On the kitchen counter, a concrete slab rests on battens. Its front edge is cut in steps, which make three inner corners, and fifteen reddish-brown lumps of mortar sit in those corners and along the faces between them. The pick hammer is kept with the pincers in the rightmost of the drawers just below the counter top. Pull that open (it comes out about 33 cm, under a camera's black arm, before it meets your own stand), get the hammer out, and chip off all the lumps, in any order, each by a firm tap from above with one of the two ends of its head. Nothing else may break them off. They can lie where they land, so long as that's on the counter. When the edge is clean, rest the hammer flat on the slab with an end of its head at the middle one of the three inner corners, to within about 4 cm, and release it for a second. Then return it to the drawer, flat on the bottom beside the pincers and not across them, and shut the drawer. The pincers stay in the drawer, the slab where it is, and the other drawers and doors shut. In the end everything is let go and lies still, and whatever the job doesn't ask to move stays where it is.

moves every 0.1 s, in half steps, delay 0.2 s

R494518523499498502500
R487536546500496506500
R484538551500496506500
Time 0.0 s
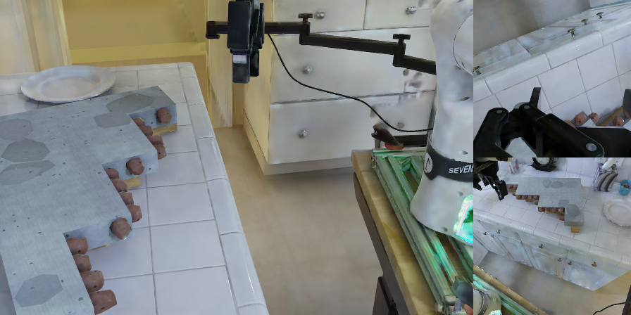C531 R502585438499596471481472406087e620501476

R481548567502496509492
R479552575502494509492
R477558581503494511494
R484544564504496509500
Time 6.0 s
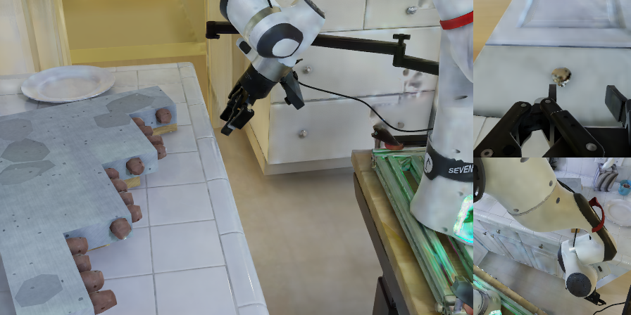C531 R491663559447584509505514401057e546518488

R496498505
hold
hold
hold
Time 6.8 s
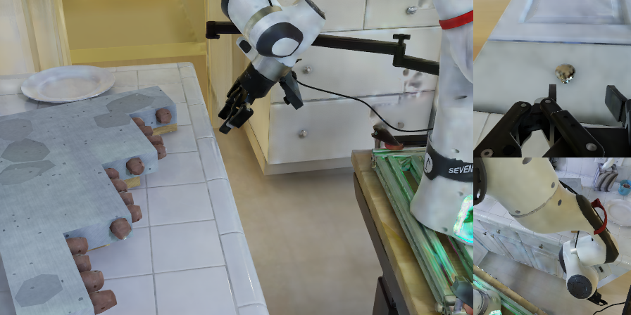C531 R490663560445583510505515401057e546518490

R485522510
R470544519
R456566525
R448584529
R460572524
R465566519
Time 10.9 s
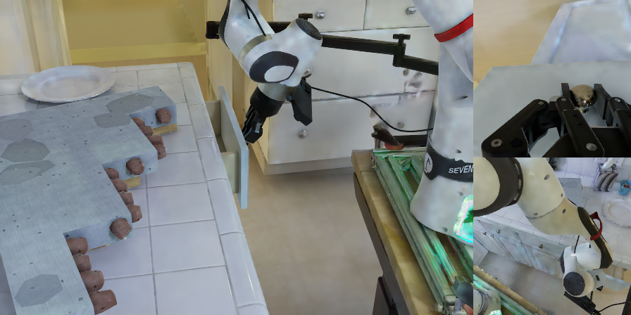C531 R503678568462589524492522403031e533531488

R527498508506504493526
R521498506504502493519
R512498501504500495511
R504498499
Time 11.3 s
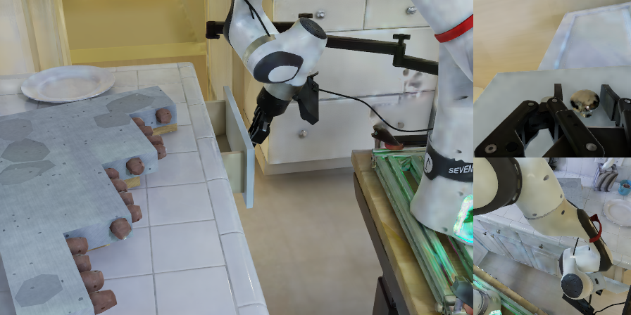C531 R508679570465590526489524403046e533531487

hold
hold
hold
hold
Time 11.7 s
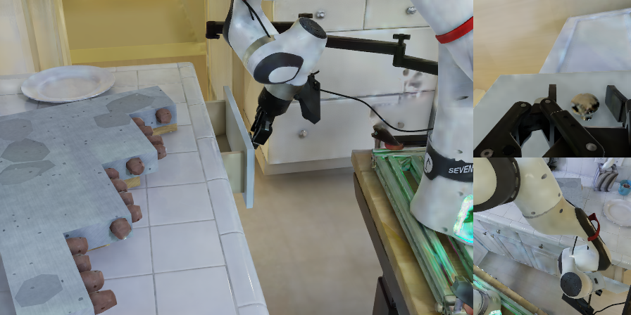C531 R509678570468590528490526404057e533531486

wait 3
R509474490
R517448482
R526416468496500499500
R528392452492498498500
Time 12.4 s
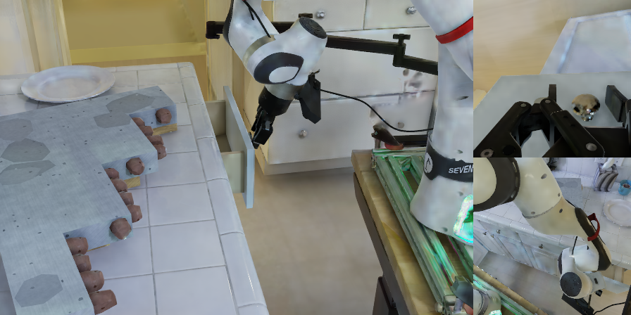C531 R510678570468591528490526404057e533530485

R513376439487496501500
R500370432485494502500
R476382431482492503500
R457398432482492503500
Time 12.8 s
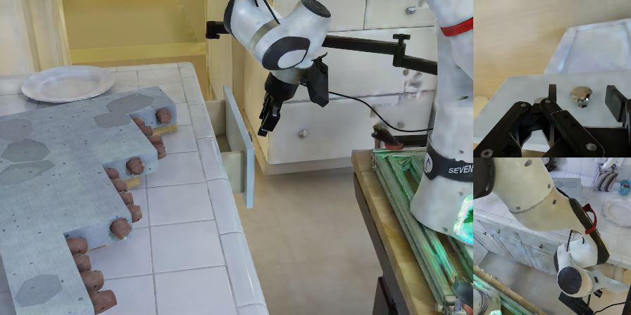C531 R515669568473592528490526404057e540522484

R433428434484492500500
R422452439485492494500
R441474452490494493500
R439500458490496485500
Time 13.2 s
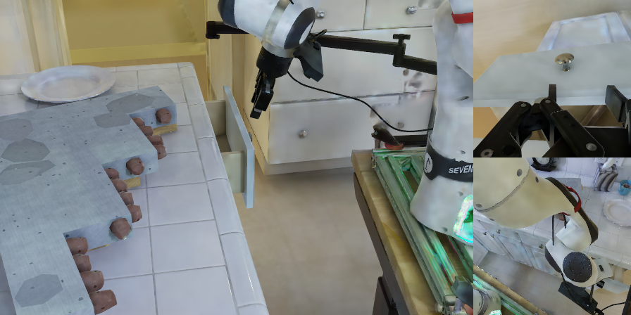C531 R508653560473595519494518402057e556509483

R437522464490496476500
R436530476491496473500
R447558489496496476500
R463582500500498479500
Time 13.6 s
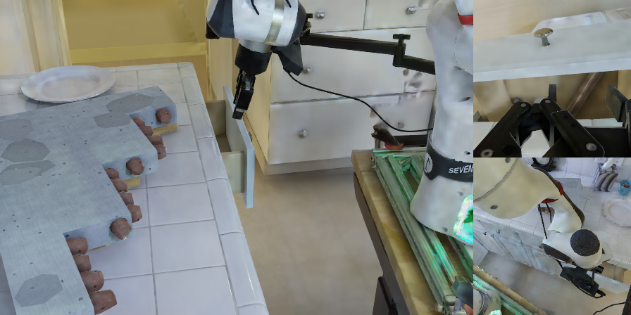C531 R498651553479597513497513401057e556509479

R481578507500498484500
R493578509499500487500
R497574510498500493500
R507552510
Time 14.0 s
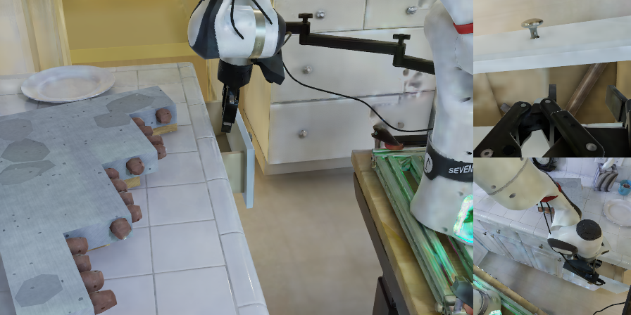C531 R493660551487598513499513401057e545516475

R515534513
R521516514
R522506510
R535502510500502500500
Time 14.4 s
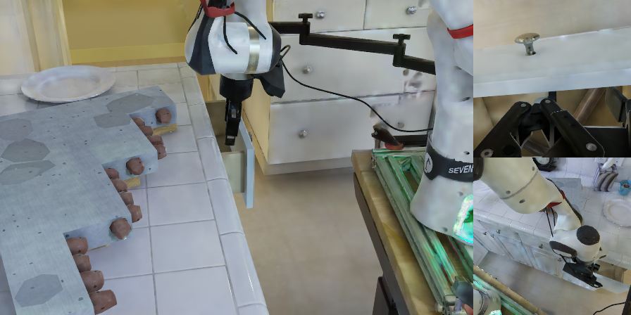C531 R495667552490599513498513401057e540521475

R551502510501508498500
R574502510501514496500e521482520
R592502511502522494500e524478517
R611500510502528492500
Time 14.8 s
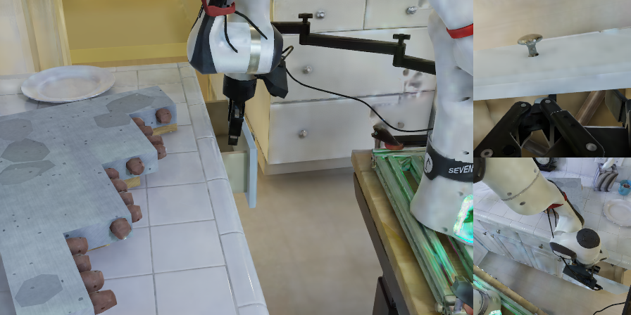C531 R497668553490599513497513401057e539522476

R624500510503532490500
R605498504500526492500
R605498502501526490500
R604496498501526490500
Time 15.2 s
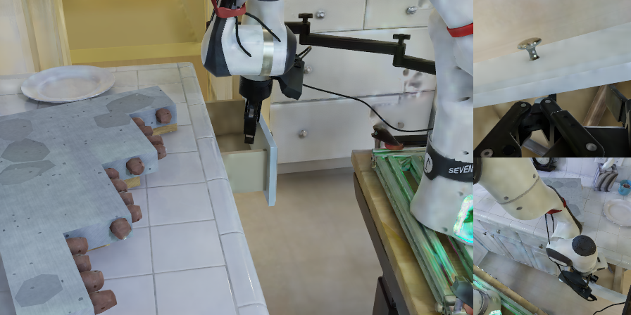C531 R509668556495598517484516403057e541520477

R597496496503526490500
R603496496503528490500
R609496497503528490500e518484503
R604496498503528490500
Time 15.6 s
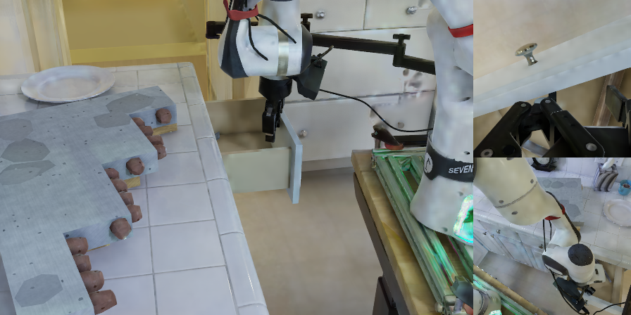C531 R521668558501598518473518405057e541520477

R606498499501524490500
R606498499500522492500
R598498498500514494500
R590498498499508496500
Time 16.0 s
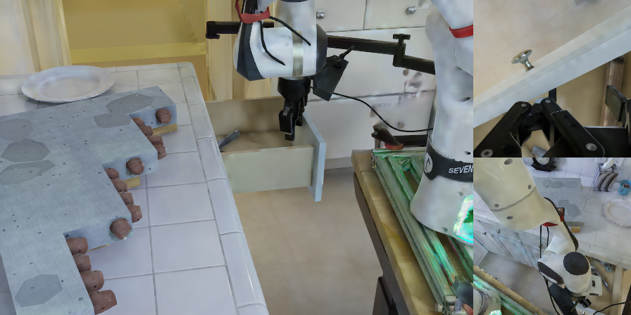C531 R535668560508598520460521411057e542519476

R563498497
R539498494
R490492491496496505500
R447486489495492509500
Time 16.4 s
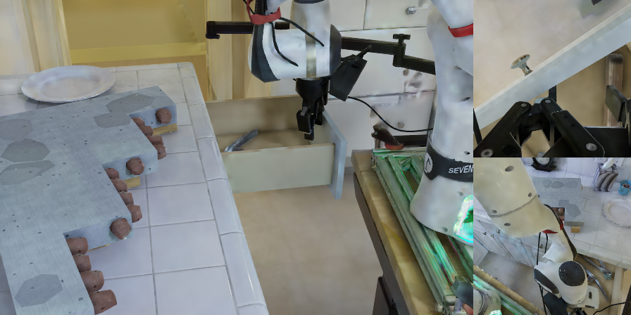C531 R546668561512597520456524414057e543519478

R441486488495492509500
R420482488495490511500e525478501
R411482490492490512500e526480503
R399480490491490516500
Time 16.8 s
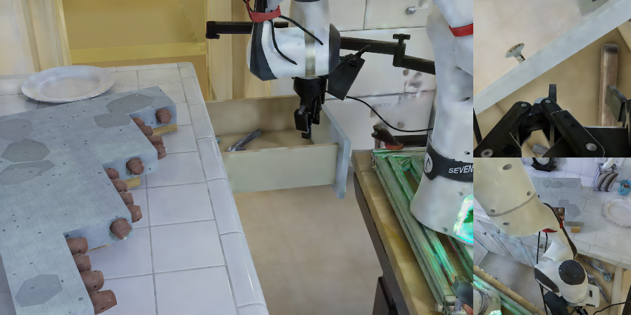C531 R543667561510597521457523413057e544518478

R420484490490494514500
R417484491489492516500
R412484494489488516500
R405484496489486518500
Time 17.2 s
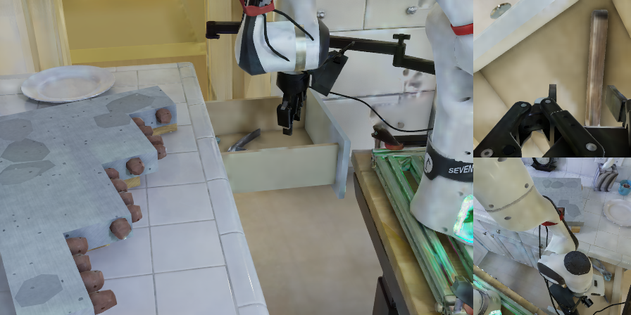C531 R532665561505598521459521411057e545517477

R422486497489488516500
R432486500487488515500
R440486500487488515500
R444486501490488514500
